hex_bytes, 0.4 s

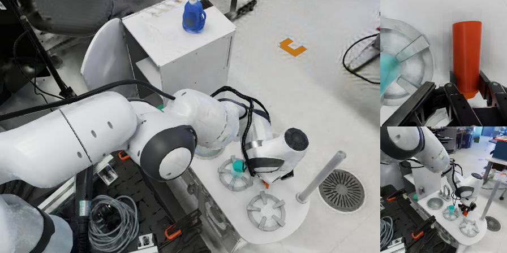R 280 1082 437, -1 100 8, 100 1 -8, 32. Camera 1113, 0 86 52, 100 0 0

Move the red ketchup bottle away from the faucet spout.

7FC8057FE7F980E808FFE
